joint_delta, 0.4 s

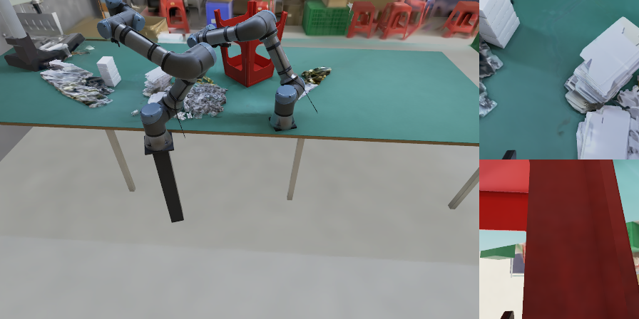R joints -43 -123 -75 -108 25 -52, 697 -186 985, 48 -80 -34, 85 52 -2, 87. L joints -44 -54 -109 -85 70 43, 376 449 1165, 48 1 -87, 0 -100 -2, 87. Camera -1353 254 1838, 70 -18 -69, -25 -97 0

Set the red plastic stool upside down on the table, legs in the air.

R524498530435515542501
